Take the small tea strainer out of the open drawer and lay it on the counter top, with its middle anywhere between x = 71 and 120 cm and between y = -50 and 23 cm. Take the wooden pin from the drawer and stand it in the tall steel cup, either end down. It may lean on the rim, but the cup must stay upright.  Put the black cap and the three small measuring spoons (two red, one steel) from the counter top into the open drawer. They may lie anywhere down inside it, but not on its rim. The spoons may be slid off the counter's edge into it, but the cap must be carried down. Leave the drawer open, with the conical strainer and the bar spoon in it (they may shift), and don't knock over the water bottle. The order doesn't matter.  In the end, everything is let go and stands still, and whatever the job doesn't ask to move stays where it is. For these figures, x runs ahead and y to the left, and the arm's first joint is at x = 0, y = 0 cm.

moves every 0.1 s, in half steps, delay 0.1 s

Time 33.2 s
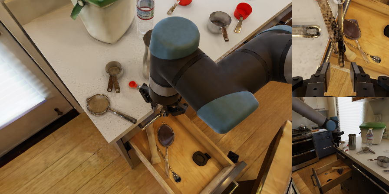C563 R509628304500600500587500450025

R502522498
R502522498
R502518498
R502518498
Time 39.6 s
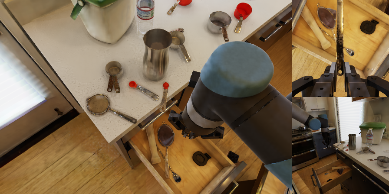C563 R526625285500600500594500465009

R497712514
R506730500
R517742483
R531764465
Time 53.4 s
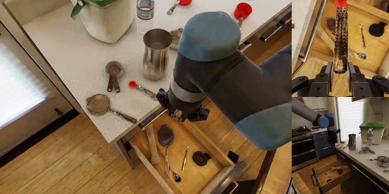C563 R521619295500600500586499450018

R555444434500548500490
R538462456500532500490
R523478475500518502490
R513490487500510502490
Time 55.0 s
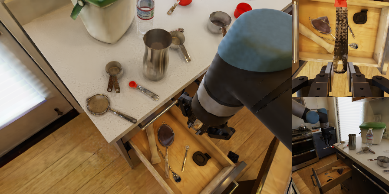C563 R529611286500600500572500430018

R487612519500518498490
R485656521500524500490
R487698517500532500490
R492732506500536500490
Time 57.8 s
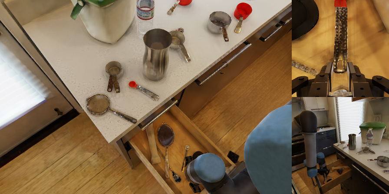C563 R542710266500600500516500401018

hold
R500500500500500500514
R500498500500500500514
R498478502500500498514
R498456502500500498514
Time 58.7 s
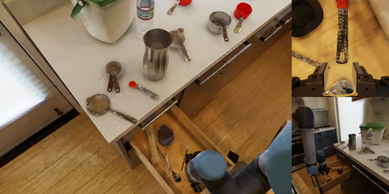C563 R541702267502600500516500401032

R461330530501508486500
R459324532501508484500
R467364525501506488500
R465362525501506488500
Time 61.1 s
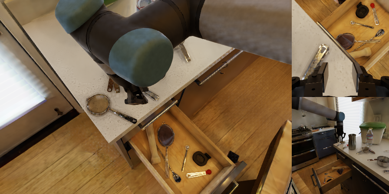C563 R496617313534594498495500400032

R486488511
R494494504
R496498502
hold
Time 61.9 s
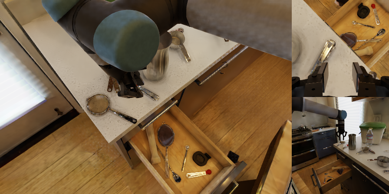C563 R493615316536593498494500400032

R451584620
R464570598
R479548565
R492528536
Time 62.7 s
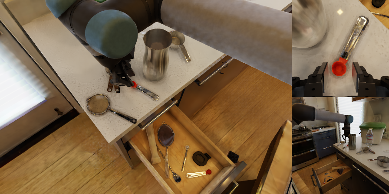C563 R486626331536593498494500400032

R502500502
hold
hold
hold
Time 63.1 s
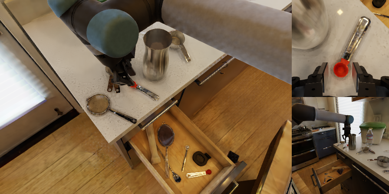C563 R487626332536593498494500400032

hold
R500504498
R500510498
R500514500
R498516500500498500500
R498518500
R498520500
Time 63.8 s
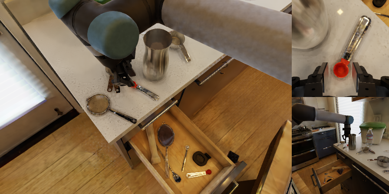C563 R487627332536593498494500400032

R500518498
R500518498
R500516498
R500516498
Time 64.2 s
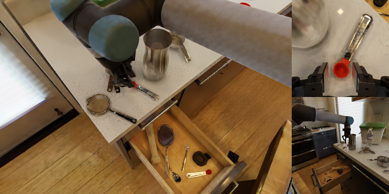C563 R487629332536593498495500400032

R500516498
R500514498
R500514498
R500514498
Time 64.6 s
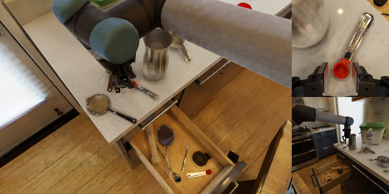C563 R487630332536593498495500400032

R498514498
R498514498
R498512498
R500512498
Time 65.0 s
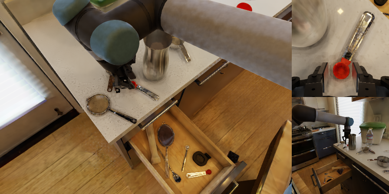C563 R487632332536593498495500400032

R500512498
R500512498
R500512498
R498510498
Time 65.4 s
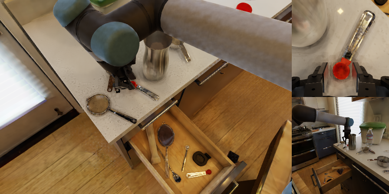C563 R487632332536593498495500400032

R498510498
R498508498
R500506498
R500504498
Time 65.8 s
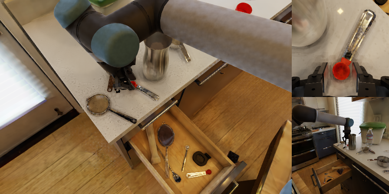C563 R487633332536593498495500400032

R500504498
hold
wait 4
R498500500500500500468
R498500500500500500468
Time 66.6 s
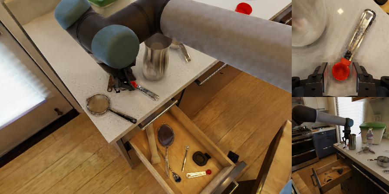C563 R487634332536593498495500400032

R498500500500500500468
hold
R500498500500500500479
R500498500500500500479
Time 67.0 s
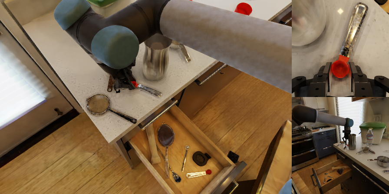C563 R487634332536593498495500400022

R500498500500500500479
R504476496
R508454492
R529430467500496500490
R550410442500492500490
R569400419500488502490
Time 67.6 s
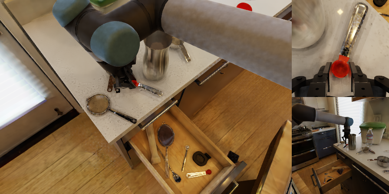C563 R488630330536593498495499400021

R580394405502486502490
R588394396502486502490
R591392390502486502490
R593394388502486500490
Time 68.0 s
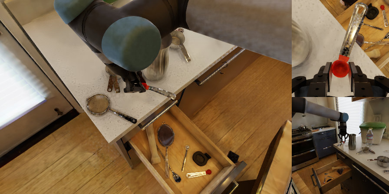C563 R497618320536593500501499400021

R593394386502486500490
R593394386500484500490
R593394386500484502490
R595394388500484502490
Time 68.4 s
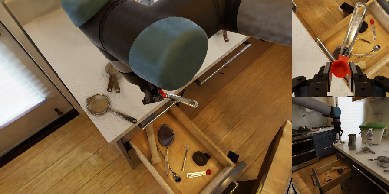C563 R508606306536593502506500400021

R595394388500484502490
R592400392502486502490
R586404396502486500490
R565430423502490500490
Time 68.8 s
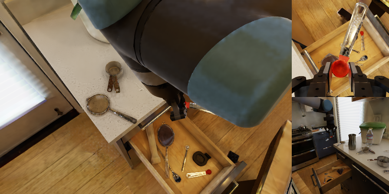C563 R519594293536593504513500401021

R544452448500494500490
R527472471
R513486483
R508492492
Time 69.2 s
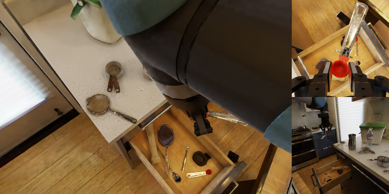C563 R525587286536593506516500401021

R506496494
R504496496
hold
hold
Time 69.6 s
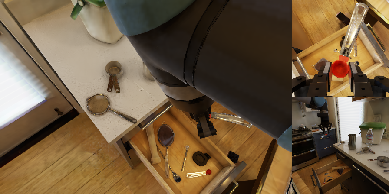C563 R526586285536593506516500401021

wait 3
R496512504
R490538510
R481582521
R471636529
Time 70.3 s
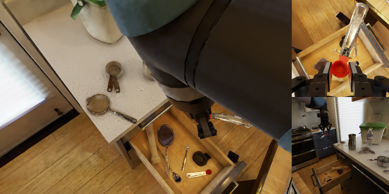C563 R525587285535593506516500401021

R465690533
R463740534
R473700525
R479730517
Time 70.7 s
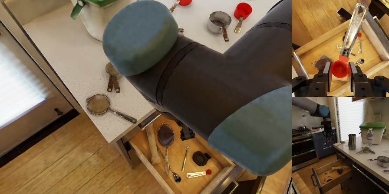C563 R522607289535593505516500401021

R490758504
R494710498
R505742486
R521762471
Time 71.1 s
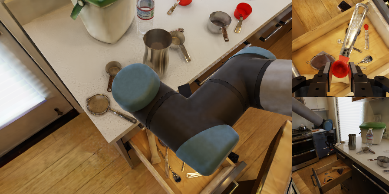C563 R520634290535593505516500401021

R521714473
R534734457
R548740442
R542692450
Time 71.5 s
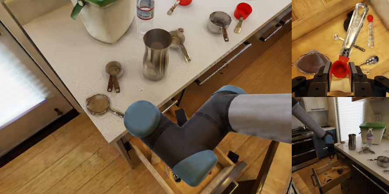C563 R522662287535593505516500401021

R553698436
R563694427
R571690419
R575676417
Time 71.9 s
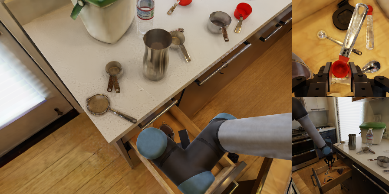C563 R529686280535593505516500401021

R567646425
R554608440
R536570458
R521542475
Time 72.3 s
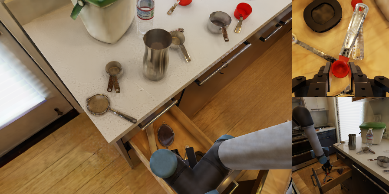C563 R536704272535593505516500401021

R511524486
R506514492
R502508494
R502506496
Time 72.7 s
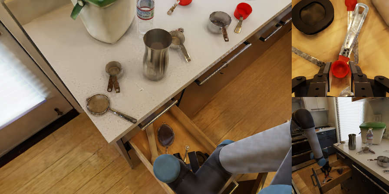C563 R538708270535593505516500401021

R500504498
hold
hold
hold
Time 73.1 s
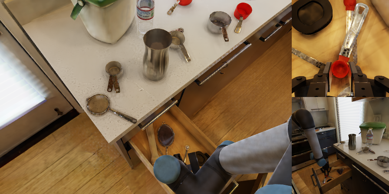C563 R539708269535593505516500401021

hold
hold
R500498502500500500523
R500498502500500500523
R496478504502502502523
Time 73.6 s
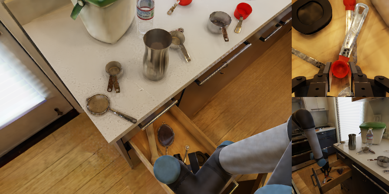C563 R539708269535593505516500401021

R492458506502504502523
R475440519504518508515
R459428532505530514500
R444426544507542520500
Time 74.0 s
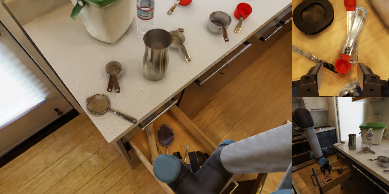C563 R537705270534594506514501401044

R434428555509552522500
R428430561509556524500
R427430563509558526500
R444446550507544520500
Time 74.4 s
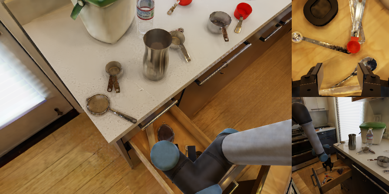C563 R530697275527596503494504400044

R461462536505530514500
R479476521504518508500
R489486512502508504500
R494492508
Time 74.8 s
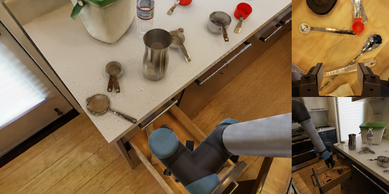C563 R524692280521598501479506402044

R498494504
hold
hold
hold
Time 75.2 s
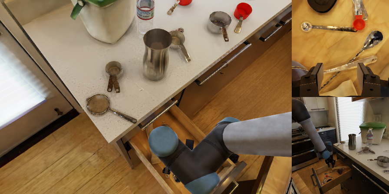C563 R524691281520598502477506403044

hold
R502502498
R502502498
R502502498
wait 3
R500504500500504500500
R496506502504510502500
R490512506506520508500
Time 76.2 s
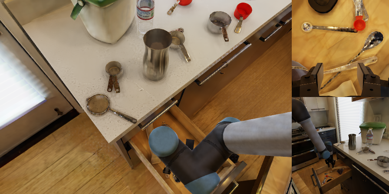C563 R524691281520598502478506403044

R483516513513534513500
R475520519517546519500
R471524525519558523500
R467526527521570529500
